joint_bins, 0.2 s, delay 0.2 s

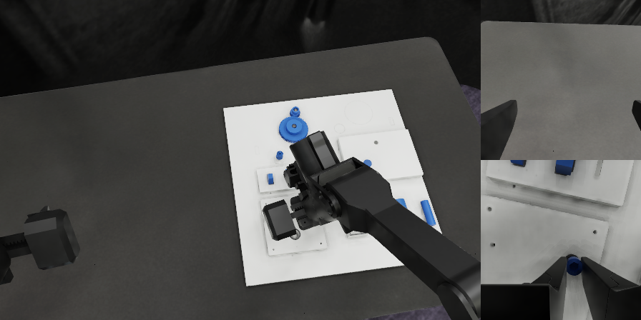R joints 13 101 64 -39 1 6, 350 -176 37, 24 3 -97, 12 -99 0, 9. L joints 0 71 74 -45 -1 0, 354 253 273, 74 2 -67, 1 -100 -2, 86. Camera 152 -6 757, 41 -8 -91, -22 -98 -1

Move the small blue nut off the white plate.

128 128 129 127 128 128 2 128 128 128 128 128 128 255
